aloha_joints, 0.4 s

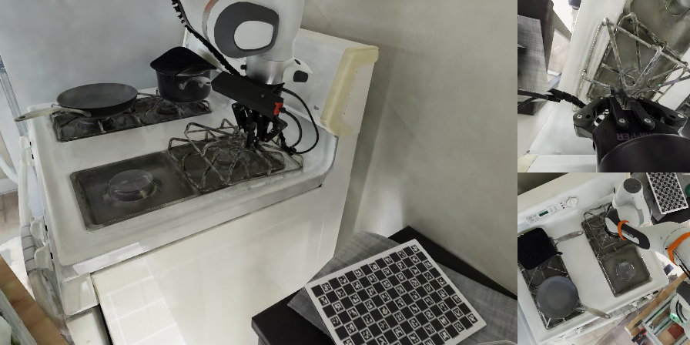R joints 2 19 -8 -117 18 136 -25, 597 -19 53, 2 18 -98, -13 98 17, 19. Camera 70 -466 410, 66 53 -53, 65 -76 4
[0.043, 0.340, -0.134, -2.038, 0.314, 2.366, -0.440, 0.21]

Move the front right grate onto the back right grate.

[0.045, 0.327, -0.137, -2.043, 0.307, 2.363, -0.434, 0.25]
